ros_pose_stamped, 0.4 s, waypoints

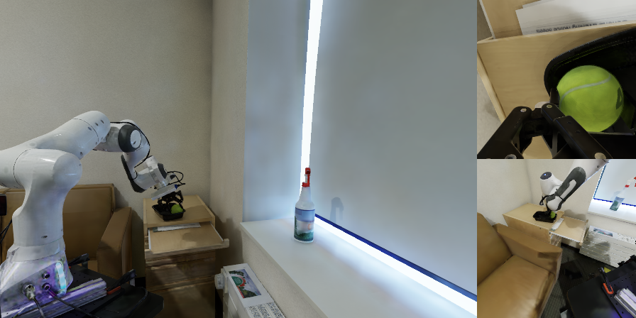R 795 191 46, 39 -23 -89, -47 78 -41, 64. Camera -388 -814 520, 88 46 -12, 46 -89 1
pose: {position: {x: 0.7954, y: 0.1906, z: 0.0463}, orientation: {x: -0.282, y: 0.931, z: -0.171, w: 0.155}}
gripper: {position: 0.0641}

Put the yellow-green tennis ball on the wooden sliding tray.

pose: {position: {x: 0.7355, y: 0.1311, z: 0.1145}, orientation: {x: -0.281, y: 0.947, z: -0.112, w: 0.112}}
gripper: {position: 0.0240}
